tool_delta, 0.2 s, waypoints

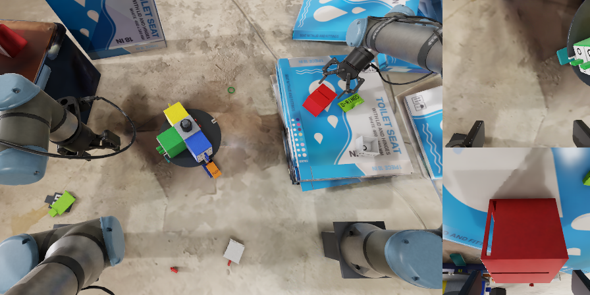R 430 748 496, -51 72 -48, 67 -1 -74, 88. L -350 654 204, 9 99 -5, 96 -8 26, 87. Camera 945, 1 94 33, 100 -1 0

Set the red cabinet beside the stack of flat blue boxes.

R499498506500500500499 L500500500500500500501
